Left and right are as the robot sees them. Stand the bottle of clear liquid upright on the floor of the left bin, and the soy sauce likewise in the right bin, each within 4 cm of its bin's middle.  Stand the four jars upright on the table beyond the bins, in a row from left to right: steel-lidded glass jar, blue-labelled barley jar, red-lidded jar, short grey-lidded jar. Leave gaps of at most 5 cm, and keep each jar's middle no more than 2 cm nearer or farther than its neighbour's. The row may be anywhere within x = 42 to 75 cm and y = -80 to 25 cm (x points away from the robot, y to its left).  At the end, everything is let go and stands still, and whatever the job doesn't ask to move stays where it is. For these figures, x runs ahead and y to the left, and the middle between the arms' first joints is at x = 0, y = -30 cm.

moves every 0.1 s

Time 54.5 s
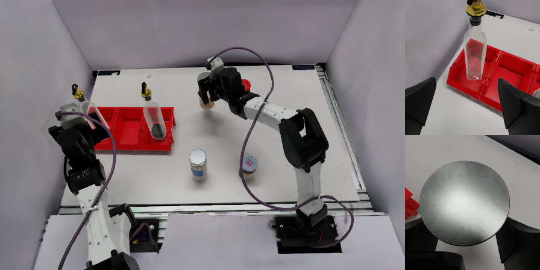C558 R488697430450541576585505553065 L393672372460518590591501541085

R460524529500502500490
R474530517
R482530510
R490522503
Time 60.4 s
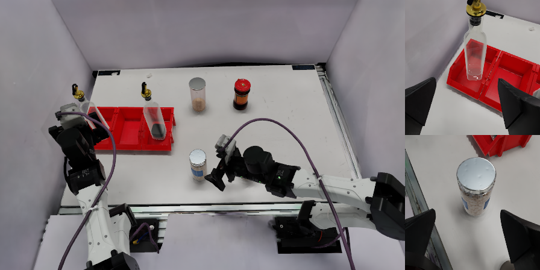C558 R494700343421541547554507584086 L393672372460518590591501541085

R501510505500503498500
R501510505500503498500
R501510504500502498500
R500507503
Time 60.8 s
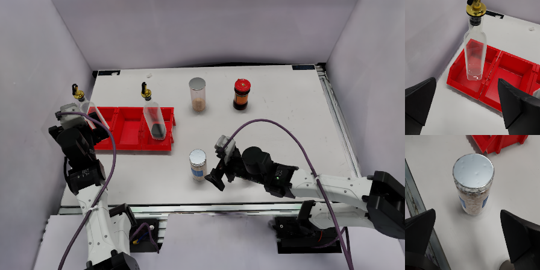C558 R495702344423542548555506583086 L393672372460518590591501541085

R500502502
hold
hold
hold
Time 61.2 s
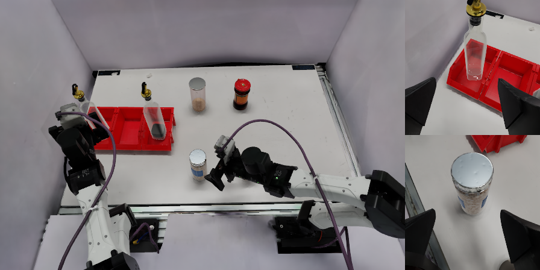C558 R495703344423542549556506583086 L393672372460518590591501541085

hold
R491498509502501503500
R482496518503501506500
R473507524503501505500
R468513526503501504500
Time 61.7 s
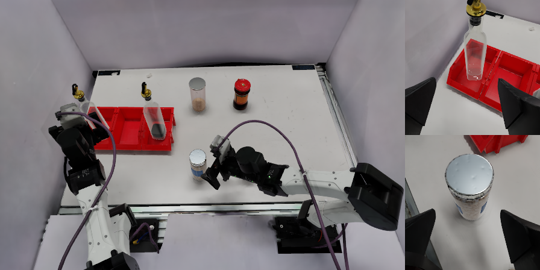C558 R491708347424543549556506582086 L393671372460518590591501541085

R469511523503500504500
R470504519503499504500
R476496515503499505500
R481494512503499504500
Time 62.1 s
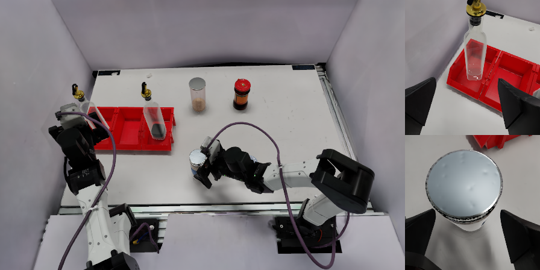C558 R484717351425545549557505582086 L393671372460518590591501541085

R486491507502499503500
R488490503502498503500
R490488502502498503500
R491489502502498503500
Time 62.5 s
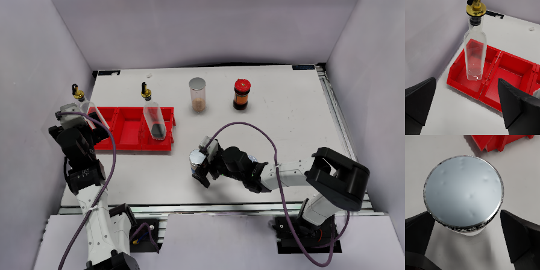C558 R483717351425544549557506582086 L393671372460518590591501541085

R492490502502499502487
R492490502502499502487
R492491502501499502490
R493491504
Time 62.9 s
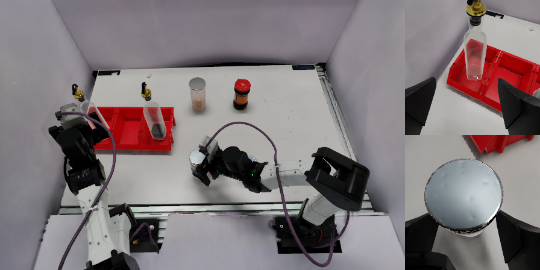C558 R483716352424543549557506582073 L393671372460518590591501541085

R494492503
R497496501
R499499499500499500460
R500501499500499499460
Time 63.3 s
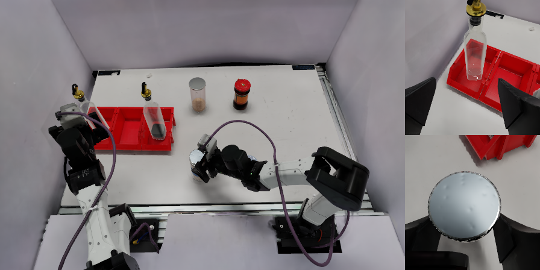C558 R481714353424542549556506582061 L393671372460518590591501541085

R500501499500499499460
R500501499500499499460
R500501500500500499460
R500501500500500499460
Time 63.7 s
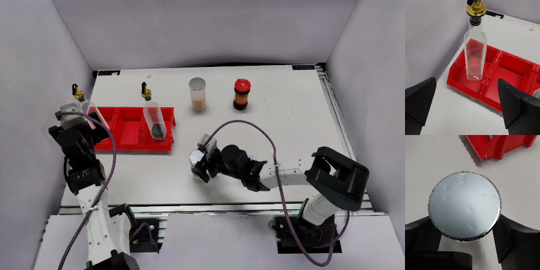C558 R481714353424542549556506582060 L393671372460518590591501541085

R502504499499500498490
R503507499499500497490
R505500497498500496490
R507494496497500494490
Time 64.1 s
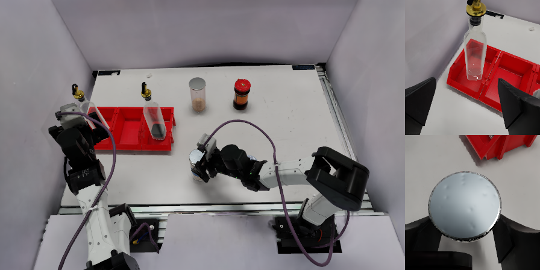C558 R481714353424542549556506582060 L393671372460518590591501541085

R506480497497500495490
R506467497499500497490
R502457499502500502490
R495449502505499508490
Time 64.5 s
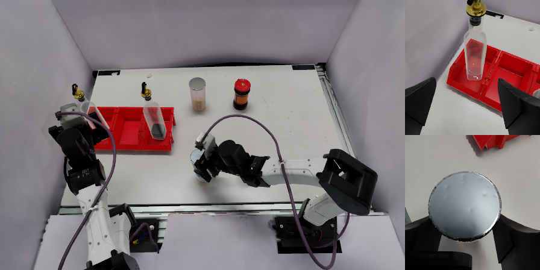C558 R484712351428552547557505582060 L393671372460518590591501541085

R492452505506500511490
R492459505506500511490
R493465503506499510490
R493467503506499510490
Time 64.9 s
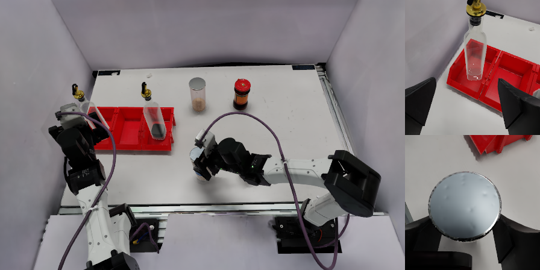C558 R483710351428551547557505582060 L393671372460518590591501541085

R493466503506499510490
R492465503506499510490
R492467503506499510490
R492473503505500509490
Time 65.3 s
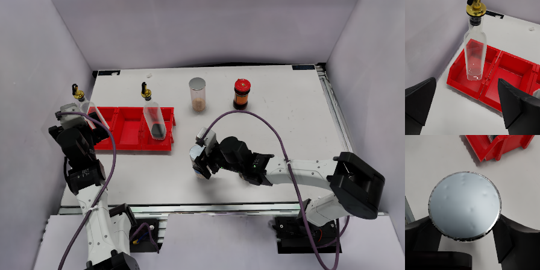C558 R483704352426547548556505583060 L393671372460518590591501541085

R494482503503500506490
R496492502502500503490
R499499502
hold
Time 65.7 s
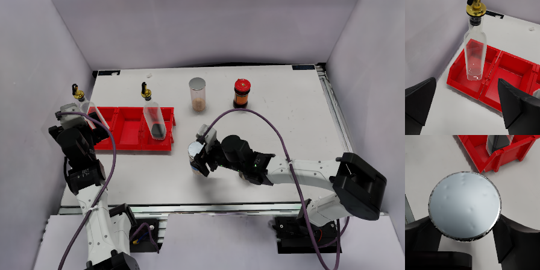C558 R481700352423542549556505583060 L393671372460518590591501541085

R500502500
R500503499
R501504499
R501504500
R501504501
R501504500
R501504500
R501504500
R501504500
R501504500
R501504499
R501503500
R501503499
R509503511499506498490
R516503522498512498490
R527497539498520498490
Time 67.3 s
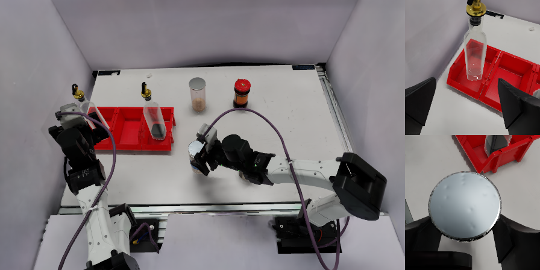C558 R482700354425542551558505581060 L393671372460518590591501541085

R537492556498527498490
R541487570498533499490
R541481578499536501490
R536485582499536501490
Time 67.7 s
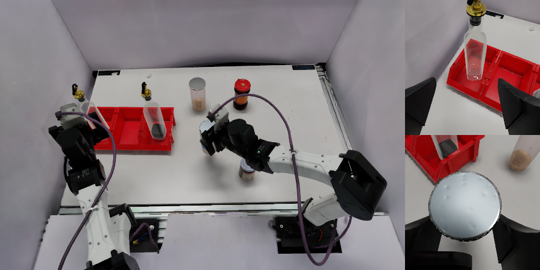C558 R492696376442541571579504562060 L393671372460518590591501541085

R535494583498535500490
R534503582497534499490
R533507581497533499490
R531508581497533500490
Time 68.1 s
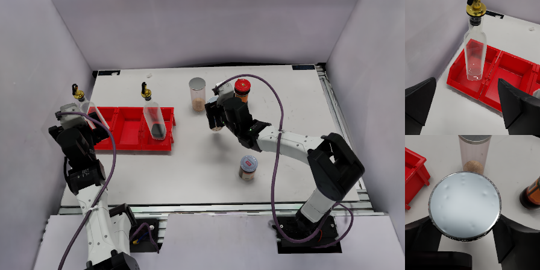C558 R499696403467542585594504535060 L393671372460518590591501541085

R529508581497532500490
R525508579498530501490
R523510577499529501490
R519518563500524501490
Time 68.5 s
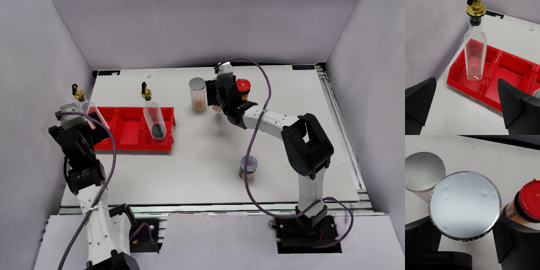C558 R503699430489541591599504510060 L393671372460518590591501541085

R516525551500520501490
R514530531500514501490
R510528521500510502490
R509519512501508502490
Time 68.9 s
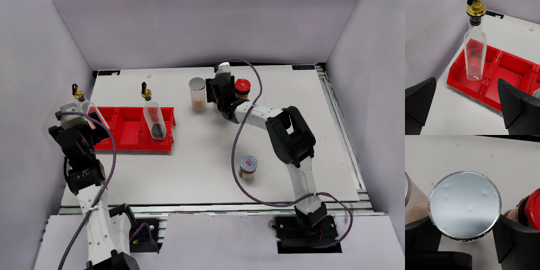C558 R505711439498544590600502501060 L393671372460518590591501541085

R508510509502507503490
R505505505502506503490
R503506501502505502490
R503506500501504501490
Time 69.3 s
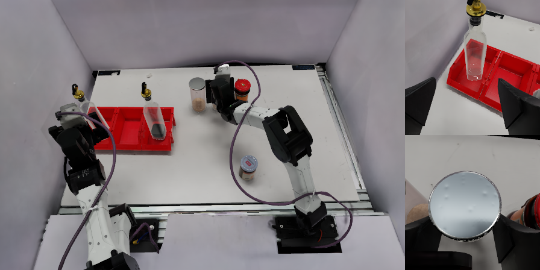C558 R504713440498542591600504500060 L393671372460518590591501541085

R504508499500504500490
R507509499499505500490
R507509498498505500490
R507509498498505499490
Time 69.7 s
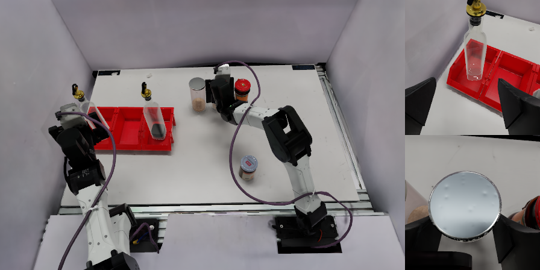C558 R504712441498541591600505500060 L393671372460518590591501541085

R507509498498505499490
R507509498498504499490
R506507498498503499490
R504505498
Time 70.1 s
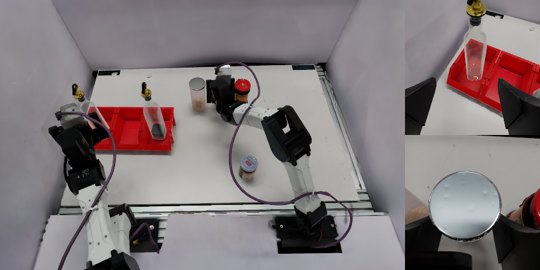C558 R505713441502541591600505496060 L393671372460518590591501541085

R502504498
R501504497
R501504498
R501503498
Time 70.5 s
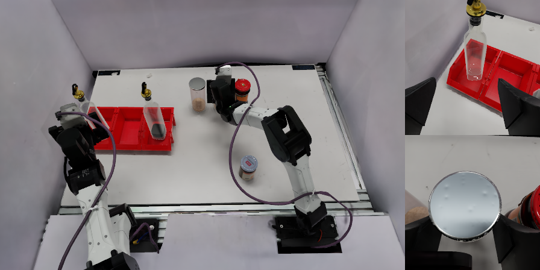C558 R506714441502542591600505495060 L393671372460518590591501541085

R501503498
R500503498
R500503498
R501503498
R501503498
R501503498
R500503498
R501503498
R501503499
R501503499
R500503498
R500503498
R500503498499499499517
R501503499499499499517
R501503499499499499517
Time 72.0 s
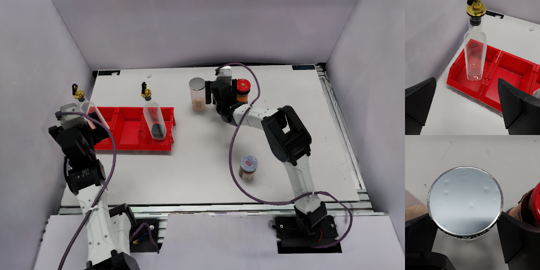C558 R506715440503543590600504495074 L393671372460518590591501541085

hold
R497495501
R497495501
R497495501
R498496502
R499496501
R497492494
